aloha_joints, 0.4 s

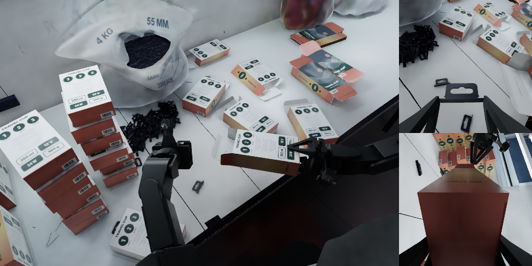R joints -15 49 74 -104 48 -27 14, 320 -100 173, 71 70 -4, 15 -9 98, 54. L joints 25 -31 -23 84 52 -25 -45, 514 163 204, 54 -66 -52, -69 -70 18, 51. Camera 77 399 832, 54 -37 -75, -58 -82 -1
[0.438, -0.539, -0.408, 1.460, 0.912, -0.445, -0.783, 0.51, -0.265, 0.855, 1.286, -1.816, 0.839, -0.472, 0.239, 0.54]

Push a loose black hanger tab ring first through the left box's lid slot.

[0.499, -0.572, -0.456, 1.576, 1.179, -0.583, -0.967, 0.48, -0.468, 0.970, 1.285, -1.686, 0.482, -0.475, -0.435, 0.50]
